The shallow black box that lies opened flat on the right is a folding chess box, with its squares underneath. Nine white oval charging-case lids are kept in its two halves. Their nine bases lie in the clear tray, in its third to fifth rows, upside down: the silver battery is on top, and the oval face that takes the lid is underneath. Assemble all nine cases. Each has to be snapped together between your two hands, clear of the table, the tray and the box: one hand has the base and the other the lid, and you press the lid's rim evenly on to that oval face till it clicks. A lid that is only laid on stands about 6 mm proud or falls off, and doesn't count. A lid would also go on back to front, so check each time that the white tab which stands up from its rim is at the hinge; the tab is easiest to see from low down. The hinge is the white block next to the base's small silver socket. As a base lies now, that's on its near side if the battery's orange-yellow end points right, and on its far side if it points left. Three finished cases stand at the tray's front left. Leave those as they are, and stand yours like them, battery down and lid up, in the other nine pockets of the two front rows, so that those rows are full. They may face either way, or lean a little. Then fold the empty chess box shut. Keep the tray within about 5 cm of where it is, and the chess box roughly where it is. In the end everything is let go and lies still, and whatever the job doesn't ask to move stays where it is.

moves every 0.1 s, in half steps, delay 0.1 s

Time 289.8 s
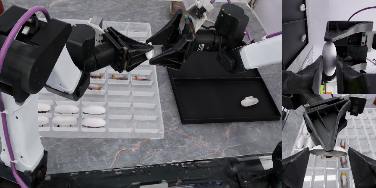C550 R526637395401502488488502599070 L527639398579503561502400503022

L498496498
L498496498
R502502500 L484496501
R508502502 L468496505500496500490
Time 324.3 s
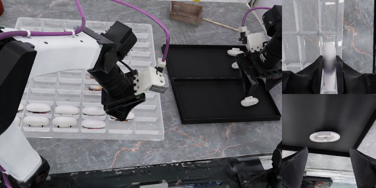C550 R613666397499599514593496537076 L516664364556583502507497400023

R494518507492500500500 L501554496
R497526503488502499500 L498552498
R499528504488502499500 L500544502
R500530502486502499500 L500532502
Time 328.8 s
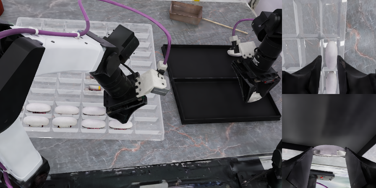C550 R611672394499600497592503539058 L518667365556583502508497400028

R433454508523474536490 L503444531472468461500
R421460507524472540490 L510444531470468457500
R415464504526470542490 L514446532471468455500
R415468504525470544490 L517448534471468453507
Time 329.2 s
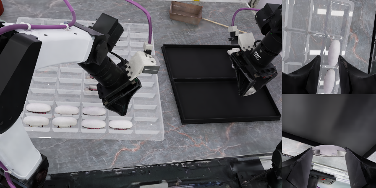C550 R603665394483599505587512549058 L516662368566575503525482405032

R414472502527470545490 L518446539471468453507
R411472505527470545490 L518446541472468451506
R408470507529468547490 L516448540471468453500
R408466509531468548490 L514448540472468451500
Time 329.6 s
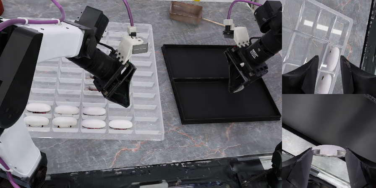C550 R594661394468594510579520558058 L516659373576564506535466413039

R406464510532468550490 L512452537471468453500
R404462508532468550490 L509456535469468452508
R402460509534466550490 L509456535469470452508
R401458511534466552490 L506454536471468453506
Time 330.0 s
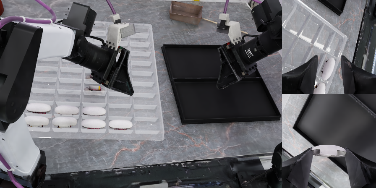C550 R581658393448584514565528571058 L517654379586549514543445428044

R401456511536466553490 L506452540471468453500
R401452511536466553490 L503452542473468453500
R400448509538466553490 L502448546475468454500
R400444509539466556490 L500448545475466454500
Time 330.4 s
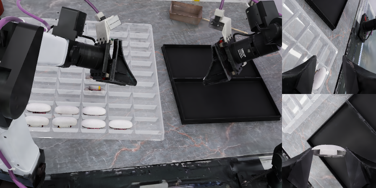C550 R569655394431571514549531581058 L517652383591535523542427446047

R400442509539466558490 L498446547477466454500
R400440507537466557490 L496444548477466454500
R400436507537466557490 L495444550479464457500
R399438505537466557490 L492444554479462457500
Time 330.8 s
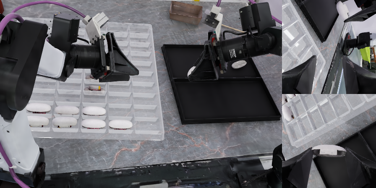C550 R556651394417554512531528591058 L518649387591522534534412466047

R401444503535466557490 L491444553480460459500
R403446502533464556490 L488446557480460459500
R410444501533466554490 L486448554482460461500
R433446500529472545490 L488454545488468469500
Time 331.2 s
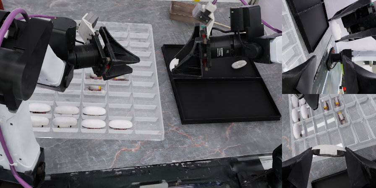C550 R542647395406533505513522597058 L518645392588513546522404485047

R446448496528476539490 L490460537489470473500
R454452494525478534490 L493464531493474478500
R459458493524480532490 L498470526494478480500
R463466492520482529490 L499476522496480483500
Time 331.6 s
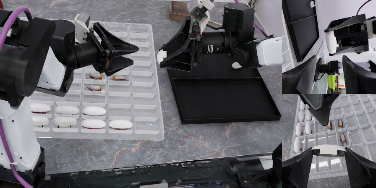C550 R534642396402519499501514599058 L517641396582507556512401496047

R471468492519484525490 L498480520497482485500
R477470493518486522490 L501482516499484487500
R479472491516486520490 L503482513498486489500
R479474491516488520490 L506482510500486490500
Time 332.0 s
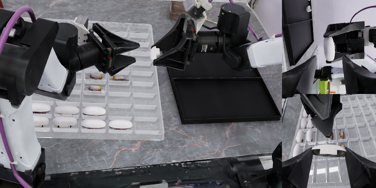C550 R529640396401510494495510599058 L518640398579505561505400502047

R479474491517488518490 L506484510500486492500
R483474494517488516490 L502484509502488492500
R489474496515490514490 L500482510505490495500
R494476499514494511490 L496482511507492495500
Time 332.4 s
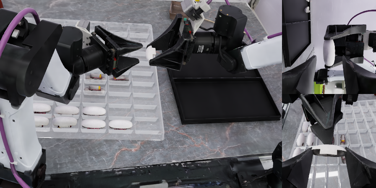C550 R527640395401506491491508599058 L520641397577506564502400506047

R496474499512494511490 L496482509509492498500
R496476499512496509490 L496482507509494498500
R496478499512496509490 L496484507508496500500
R496482499510496508490 L497484505508496500500
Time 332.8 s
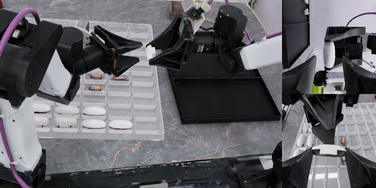C550 R526639395401504490490506599058 L520640398575505566501400506047

R498486500509498506490 L497488503506498499500
R498492500505498503490 L497490503506498499500
R500496502 L500492502
L500494502
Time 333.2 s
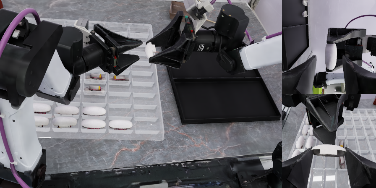C550 R526637395401502489489502599058 L519639398575503566500400504047

hold
hold
hold
hold
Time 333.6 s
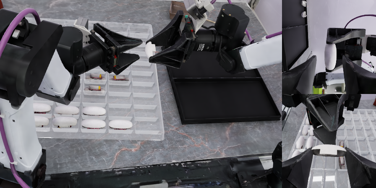C550 R526637395401502488488501599058 L519639399574502567500400503047

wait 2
L507500506502504502500
L514498511501508504500
L525498509503510507500
L534502505502512509500
L540512494498512508500
L539518488494508507500
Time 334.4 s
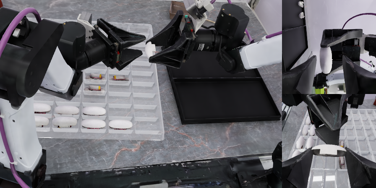C550 R526637395401502488488501599058 L521636400575500566501400499047

L530518492495506505500
L521516496495502503500
L511512504
L507512508
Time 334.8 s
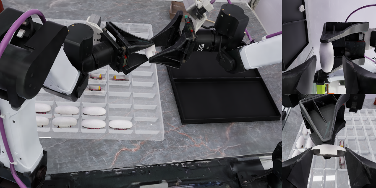C550 R526637395401502488488502599058 L526637397579502562503400500047

L505512507
L503512507
L503512505
L503510505
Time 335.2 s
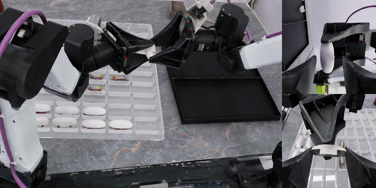C550 R526637395401502488488502599058 L526638398578503562503400500047

L503506503498500502460
L503502503500500502460
L502500500500500500463
L500502500500500500478
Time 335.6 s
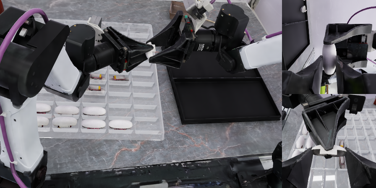C550 R526637395401502488488502599058 L527638398578504562504400501023

L500502500500500500478
L500502500500500500478
R500500498500500500514
R500500498500500500514
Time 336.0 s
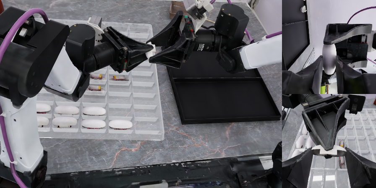C550 R526637395401502488488502599058 L527638398578504562504400501023

R500500498500500500512
hold
L500494500
L500494500
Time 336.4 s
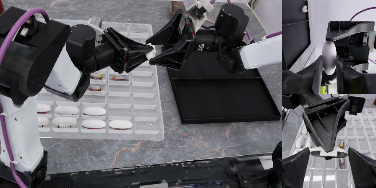C550 R526637395401502488488502599070 L527639398578504562504400502023

L500494500
R504500499 L485494503
R508500500 L468494505500498500490
R514500501 L440494514500488500490
R520500502 L416494521500480498490
R525500499 L404492518500476498490
R521502496499500496500 L395494520500470498490
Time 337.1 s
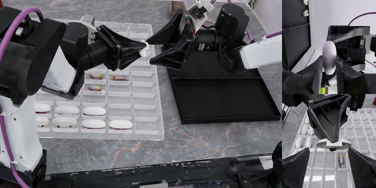C550 R526637395401502488488501599071 L522639400576504564504400502023

R513506495500500492500 L401492513500472498490
R506508491501498488500 L403492512501472496490
R504506493500500490500 L425492504501478496490
R491508496504500482488 L425494504501478496490
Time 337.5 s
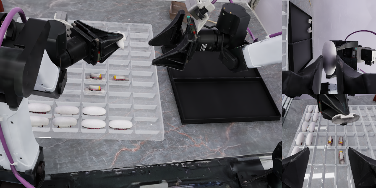C550 R528638396401505489489502599071 L507639405565504576504400502023

R474510496505502478488 L423492506501476496490
R460512495508502473491 L408488511503470497490
R469512493505502477500 L421488507503474495490
R472522496504504472487 L423488508503474495490
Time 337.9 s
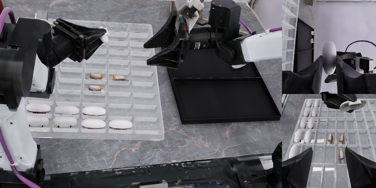C550 R524640395402514488488502599060 L494639409553504584503400503023

R472528498505504468487 L423490508501474494490
R462530498505504466491 L407490513501470494490
R470532498504504472500 L420490509501474494490
R472548498501504467487 L422490510501474494490
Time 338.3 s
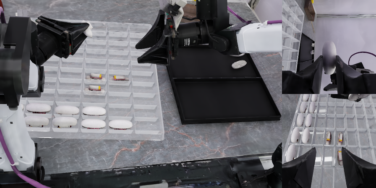C550 R518640395404525489489499599047 L482639412542504591502400503023

R474556498497506465487 L422490512503474495490
R461550500500504461491 L406488517503470495490
R470538498500504469500 L419488515503472495490
R464544496502504464485 L427490517503474495490
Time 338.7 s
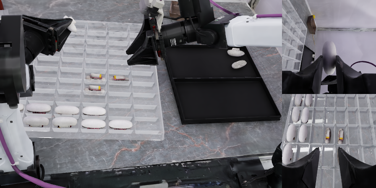C550 R513645395408537491490500599035 L473638413532504595501400503023

R458554497503506456485 L431490518503476497490
R439560497505506448489 L444490514503482497490
R434566492506504442500 L457490509503486497490
R449570491504506442500 L479492504503494497490
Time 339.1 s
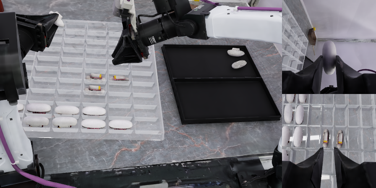C550 R502649394416554493490498599021 L463638416521503598501400503023

R466568495504508444500 L487496501
R482562496503508449500 L487496501
R495556497501506459500 L488494499
R501550496501506467500 L490492500
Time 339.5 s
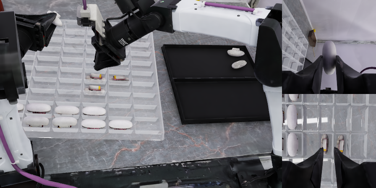C550 R493655394428569496491497600021 L462638416520503598501400503023

R507544495500504473500 L494492501
R503538495500502480500 L498494500
R499530494499502484500
R499528494501500488500
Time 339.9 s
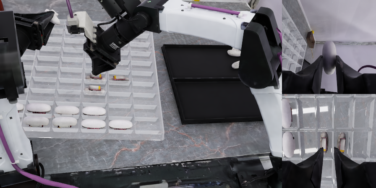C550 R492661394438578498493497600021 L461637416518502598499400502023

R501526494500500492500
R501528494499500494500
R501524494
R501522494
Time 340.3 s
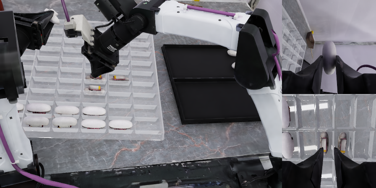C550 R492662394440580498493497600021 L460637416518501598499400502023

R501522494
R501522494
R501522494
R501522494
R501520494
R501516494
R501508496
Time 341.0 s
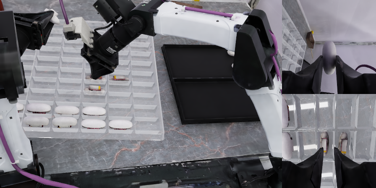C550 R492664393441581498493497600021 L460637416518501598499400502023

R502506498
hold
hold
hold
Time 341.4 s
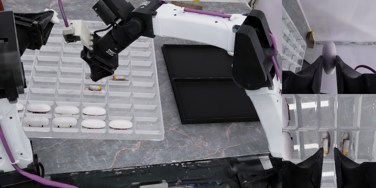C550 R492666393442581497493498600021 L460637416518501598499400502023

R500496502
R500496502
R499502494494502501500
R501508488488504499500
R501514488488504499500
R501520488486504497500
R501524488489502496500
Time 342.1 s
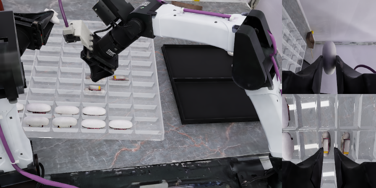C550 R492666393442581497494499600021 L460637416518501598499400502023

R503526488489500496500
R503522488490500498500
R500518490490500498500
R500516490490500498500
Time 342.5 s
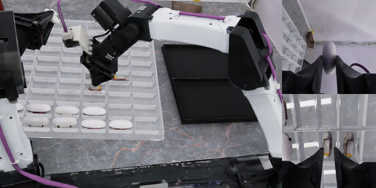C550 R492670392444583496494501600021 L460637416518501598499400502023

R500516490490500498500
R500516490490500498500
R500514490490500498500
R500508492492500500500
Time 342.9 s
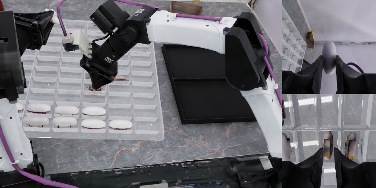C550 R493673392446584495494502600021 L460637416518501598499400502023

R500510492492500498500
R500512492492502498500
R500514490490502498500
R500510492492500498500
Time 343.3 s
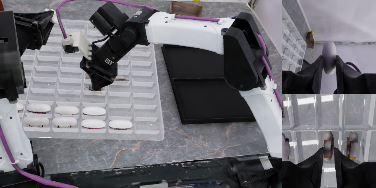C550 R493675392446584494494503600021 L460637416518501598499400502023

R498504491492500500500
R498500491494500501500
R498498491494500501500
R498498491494500501500
R498498491494500501500
R498498491494500501500
R498498491494500501500
R497498493494500501500
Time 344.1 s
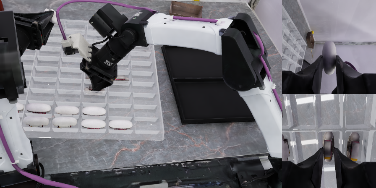C550 R493676392447585494495504600021 L460637416518502598499400502023

R497498493
R500498492
R501496494
R502498492
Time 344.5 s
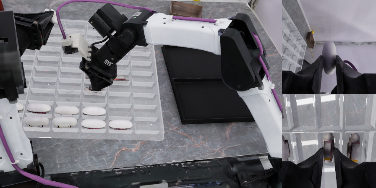C550 R493676392447584493495506600020 L460637416518502598499400502023

R501498494
R501498494
R501498494
R501498494
R501498496
R501498496
R501498496
hold
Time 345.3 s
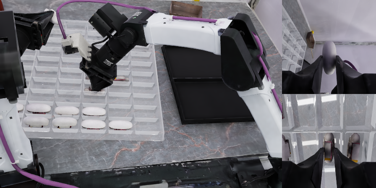C550 R493676391447584492495507600020 L460637416518502598499400502023

hold
hold
R502498500500500500480
R502498500500500500480
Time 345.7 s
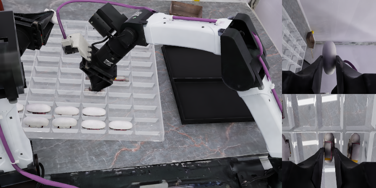C550 R493676391447584491495507600017 L460637416518502598499400502023

R501498504504500501488
R501500506504500499488
R501500506504500499488
R497490512
R495480515
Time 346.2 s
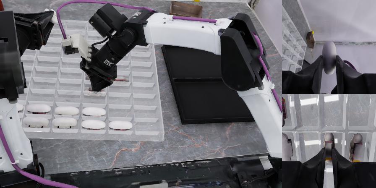C550 R493676390447584490494509599013 L460637416518502598499400502023

R493462515
R492452517
R497444516
R501440515
